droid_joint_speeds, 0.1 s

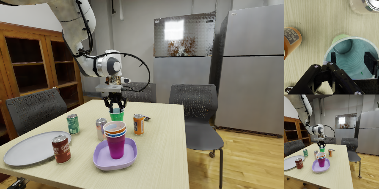R joints 0 47 0 -89 -1 134 -1, 694 6 108, -3 0 -100, -1 100 0, 52. Camera 1 -323 420, 94 23 -26, 23 -97 -3

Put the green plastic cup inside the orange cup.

[0.00, 0.04, 0.00, 0.02, 0.00, 0.03, 0.00, 0.40]
